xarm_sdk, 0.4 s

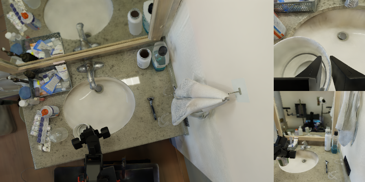R 312 -6 137, 70 18 -69, 11 -98 -14, 8. Camera 358 -273 1400, 7 -2 -100, -24 -97 0
arm.set_servo_cartesian([312.3, -5.7, 136.6, -168.8, -45.4, -1.4])
arm.set_gripper_position(82)

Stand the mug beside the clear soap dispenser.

arm.set_servo_cartesian([247.6, 58.5, 126.7, -168.7, -45.0, 5.5])
arm.set_gripper_position(0)
